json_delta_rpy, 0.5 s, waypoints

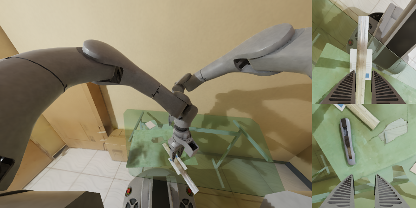R 424 -123 83, 13 -5 -99, 39 92 1, 54. L 182 -94 58, -2 1 -100, -51 86 1, 41. Base. Camera -119 24 602, 86 0 -51, 0 -100 0

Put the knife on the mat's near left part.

{"right": {"position": {"x": -8.5, "y": 0.7, "z": -1.8}, "rotation": {"roll": -1.3, "pitch": -1.6, "yaw": 8.1}}, "left": {"position": {"x": 50.4, "y": 140.0, "z": 20.7}, "rotation": {"roll": 5.6, "pitch": 4.8, "yaw": 25.6}, "grip": 0.35}, "base": {"forward": -0.2, "left": 0.2, "turn_left": 0.0}}
